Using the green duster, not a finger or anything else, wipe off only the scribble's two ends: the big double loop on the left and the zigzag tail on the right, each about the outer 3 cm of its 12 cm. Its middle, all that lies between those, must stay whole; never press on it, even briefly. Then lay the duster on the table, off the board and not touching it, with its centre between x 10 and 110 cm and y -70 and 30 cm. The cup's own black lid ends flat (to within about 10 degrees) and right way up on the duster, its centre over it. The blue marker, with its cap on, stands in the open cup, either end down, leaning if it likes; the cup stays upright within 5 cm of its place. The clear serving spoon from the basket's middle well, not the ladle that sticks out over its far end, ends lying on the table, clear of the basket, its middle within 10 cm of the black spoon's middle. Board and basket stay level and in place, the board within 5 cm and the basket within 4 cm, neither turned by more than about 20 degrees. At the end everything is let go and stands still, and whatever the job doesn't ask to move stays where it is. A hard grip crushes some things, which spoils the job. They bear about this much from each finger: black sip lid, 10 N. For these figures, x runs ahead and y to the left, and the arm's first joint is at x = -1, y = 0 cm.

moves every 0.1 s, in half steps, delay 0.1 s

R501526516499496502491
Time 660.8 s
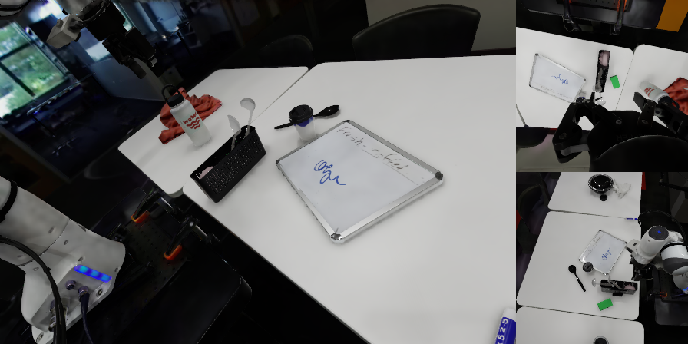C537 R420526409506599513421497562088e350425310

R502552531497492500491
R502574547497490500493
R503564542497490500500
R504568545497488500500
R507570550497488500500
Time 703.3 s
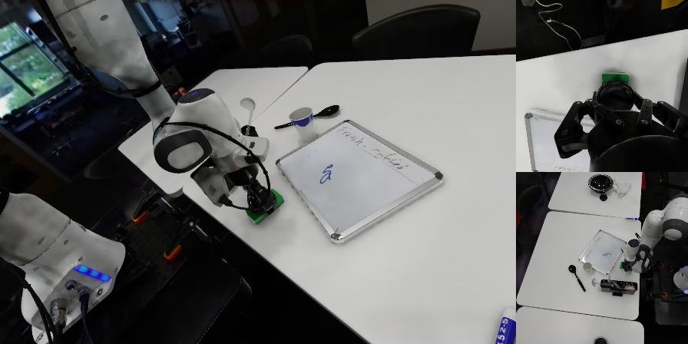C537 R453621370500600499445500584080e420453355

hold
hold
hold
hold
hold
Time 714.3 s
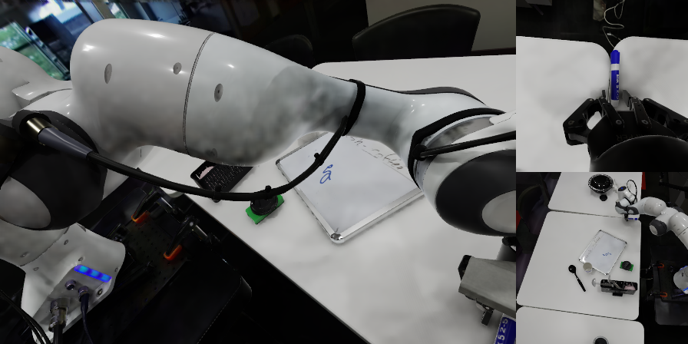C537 R543622284483597482428500569044e444514315

hold
R500498500500500500460
R500498500500500500460
R500498500500500500460
R499500502500500500469
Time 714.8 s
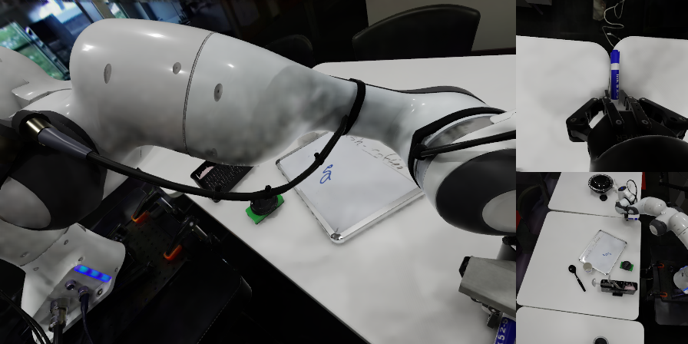C537 R543622284483597483428500569021e444514315

R497500500500500500479
R497500500500500500483
R497500500500500500483e500502500
R497500500500500500483e500502500
Re500502500
Re500502500
Re500504500
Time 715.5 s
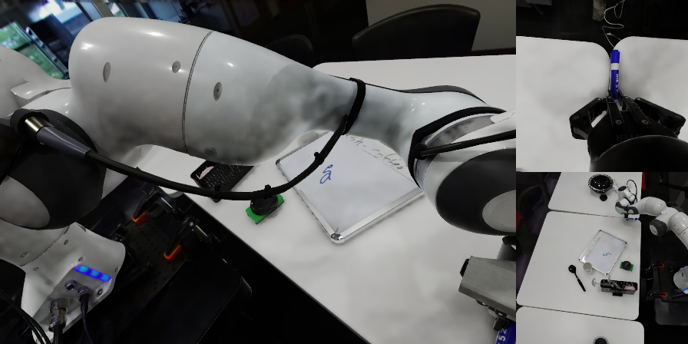C537 R543622284483597483428500569017e444513315

Re500506500
R494462521504496501490e506434509
R488422539510494500490e504376515
R479416564516488499490
R469418582520484500490
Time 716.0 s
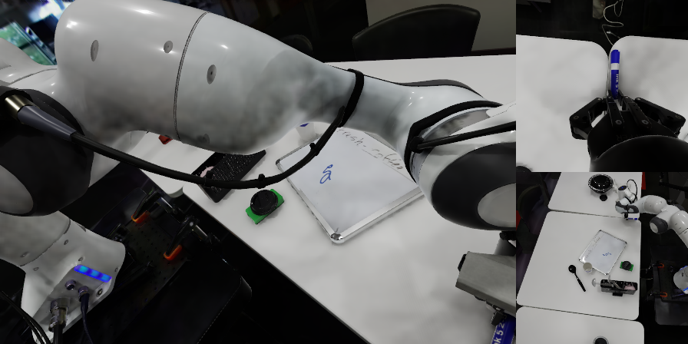C537 R543617288485598486427499568017e444505316

R459434592524480501490
R459458569519484502490
R458468566517484500490
R460472567518482499490
R463470577522480497490
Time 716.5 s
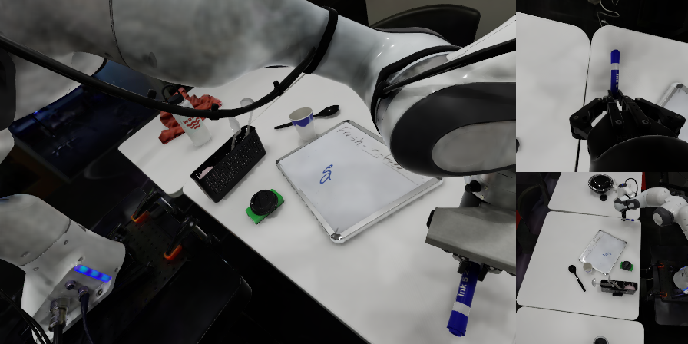C537 R538609304486599497421491561017e443486318

R471472558520484497490
R473466560520484497490
R473464560521484496490
R473464570524482495490
R479470552518484496490
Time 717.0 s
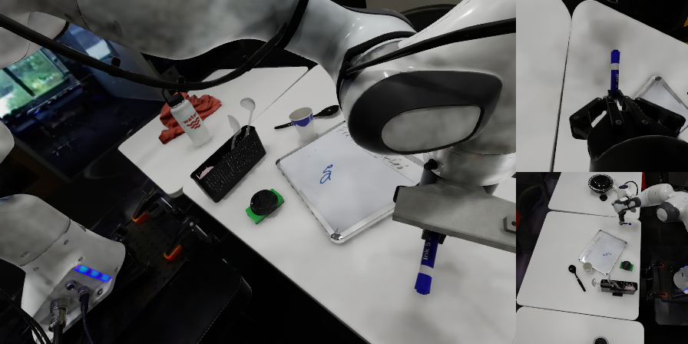C537 R532605319486599508415484551017e440476319

R479468554518484496490
R480468557521484496490
R479466569525482494490
R486470549519486494490
R486470549519486494490
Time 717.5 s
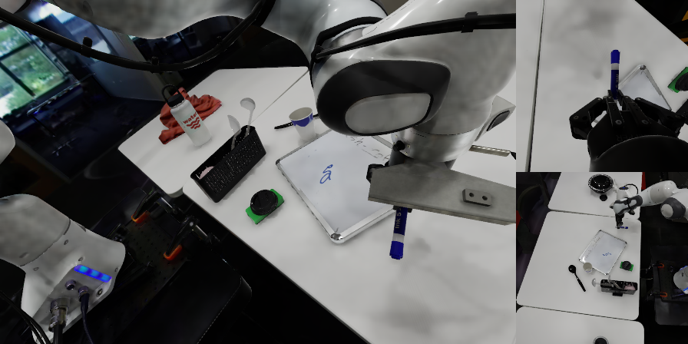C537 R526601333486597519411479540017e437469318

R485468554521484496490
R483466567525482494490
R490470550519486494490
R490470550519486494490
R489468554520486493490
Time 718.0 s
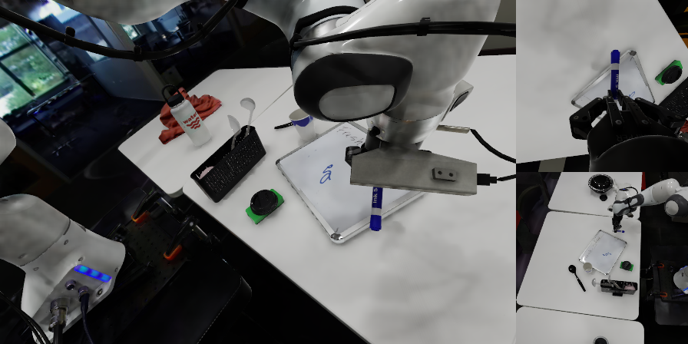C537 R521596346485594529407476529017e435465317

R487466565523484492490
R494472548518488493490
R493470550519486494490
R492468554520486493490
R491466566525484494490
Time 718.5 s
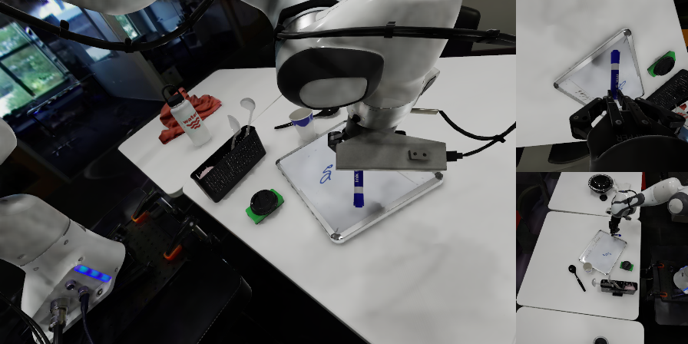C537 R516592360483590539405475517017e433462317

R497472548520488493490
R496470549520486493490
R495468554522486494490
R492464564525484494490
R500470547520488493490
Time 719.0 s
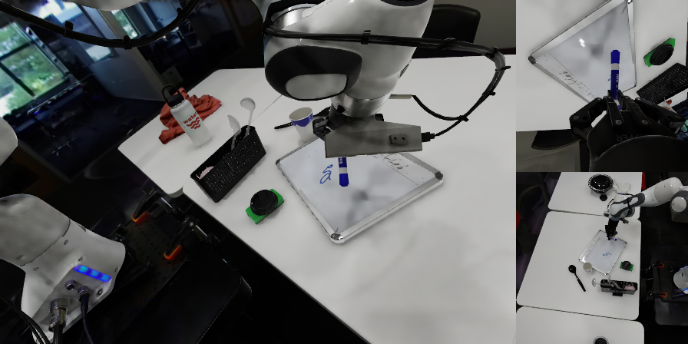C537 R511588374480585549403475505017e432461316

R498470549520488493490
R498468553522486494490
R494464565525484494490
R502470551521488496490
R500470553524488495490
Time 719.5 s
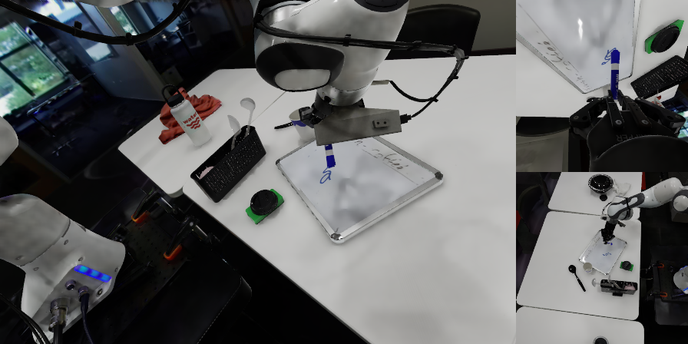C537 R506583388477579556403477493017e432460316

R500470557525486496490
R497468568528484496490
R503474552525488496490
R505476556525486496490
R505474561527486498490
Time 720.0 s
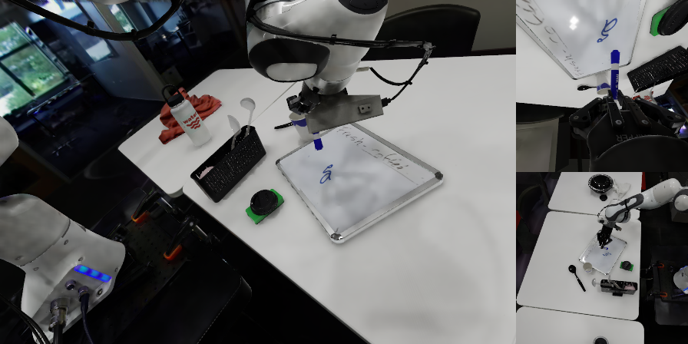C537 R501579400473573563404480482017e432461316

R502472571530484497490
R511476556527488498490
R513476560527488498490
R514476565530486497490
R513474577532484497490
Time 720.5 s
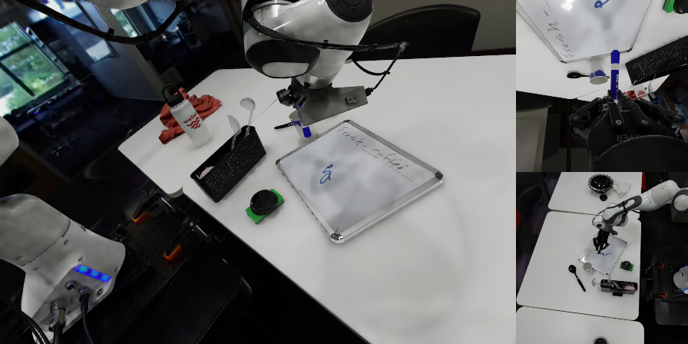C537 R495576413468566568406484471017e434463317

R520480560527488498490
R519484564528488496490
R520486570530488497490
R517486578531486498490
R523488567527488498490
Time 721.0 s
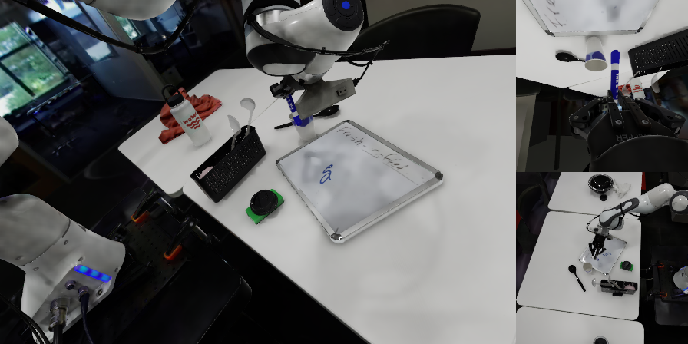C537 R489573427461557572409490460017e437468318

R525492561524490498490
R529494552524492498490
R529494544521492498490
R532494537521494498490
R536496529518496499490
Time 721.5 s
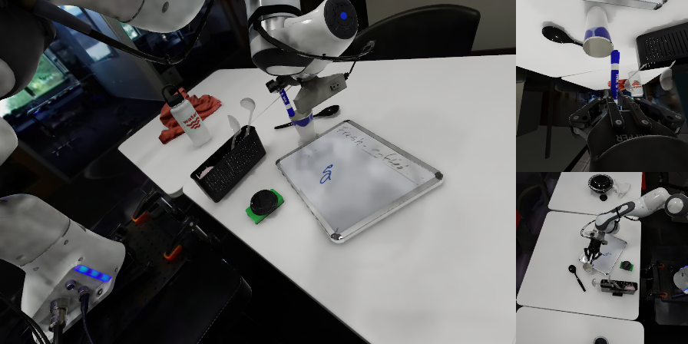C537 R486572438457551575412494453017e439474321

R538496523516496499490
R536498519514498498490
R537498518514498498490
R535498516514498498490
R535498516513498500490
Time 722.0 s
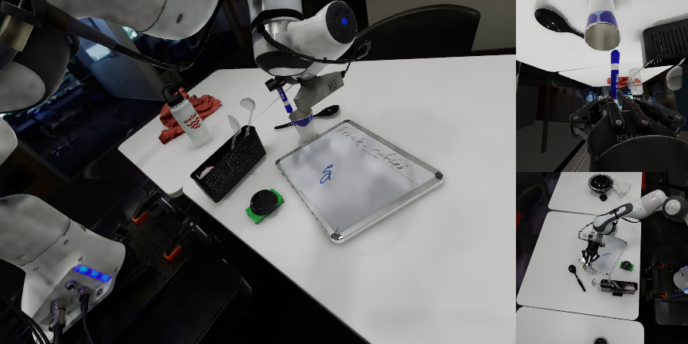C537 R485572442455547576413497450017e441477323

R537498510511498498490
R539500504508500499490
R540500500508500499490
R541500496508500499490
R541500496508500499490
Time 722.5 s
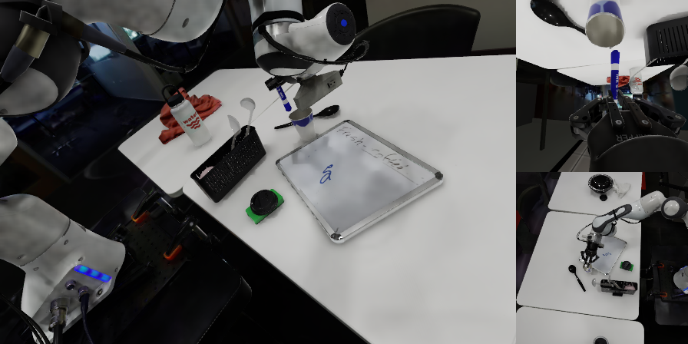C537 R484571444454546576414498449017e441479323

R541500496508502499490
R541502496506502499490
R538500496e503512510
R534498495
R524496498
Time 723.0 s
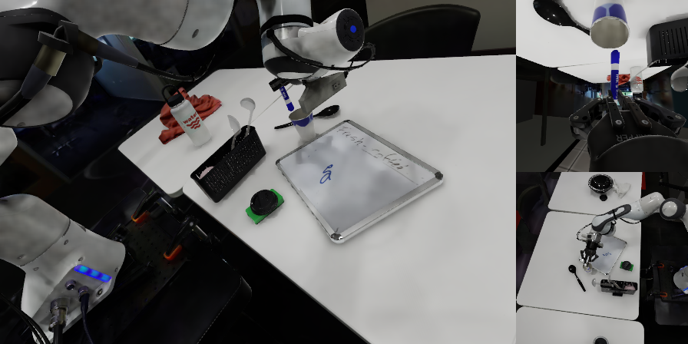C537 R488572444454543578414499449017e442482324

R513494500
R502494501
hold
R495500496
R498500493
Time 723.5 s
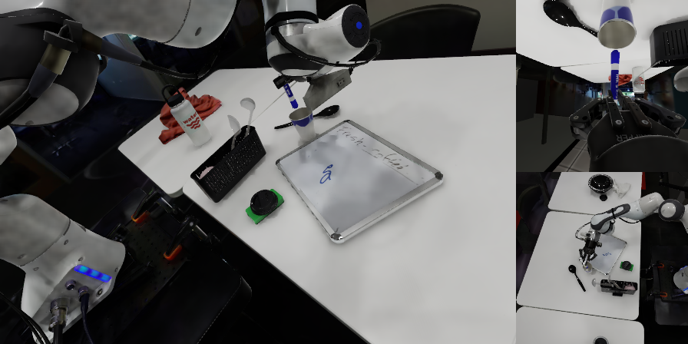C537 R490572445454543578414500450017e442483325

R498500493
R498498493
R496496495
R495496496
R494498498
